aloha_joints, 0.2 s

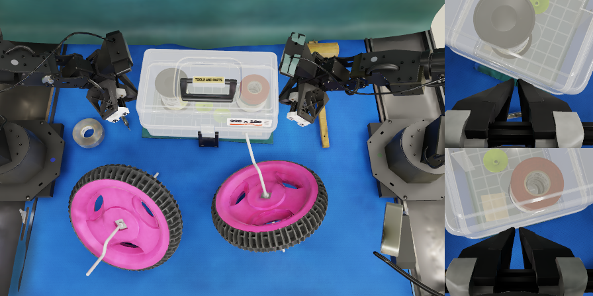R joints -19 -17 51 -2 21 0, 114 -154 119, 20 54 -82, 95 -30 3, 4. L joints 24 -22 54 2 21 3, 126 181 120, 23 -53 -82, -94 -34 -4, 2. Camera -266 -23 805, 35 1 -93, 0 -100 -1
[0.412, -0.389, 0.947, 0.038, 0.371, 0.053, 0.04, -0.335, -0.293, 0.888, -0.031, 0.361, -0.002, 0.05]

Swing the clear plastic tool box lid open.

[0.477, -0.469, 0.870, -0.079, 0.461, 0.324, 0.05, -0.377, -0.383, 0.819, 0.027, 0.445, -0.160, 0.06]
